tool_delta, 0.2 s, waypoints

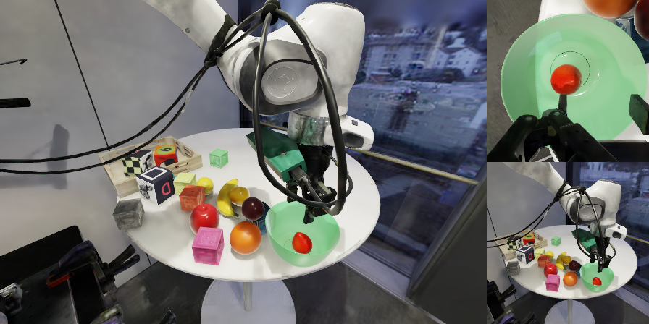R 119 298 330, 0 100 3, -32 -3 95, 64. Camera 399, 0 48 88, 100 1 0

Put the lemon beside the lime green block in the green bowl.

R530535484503501499524
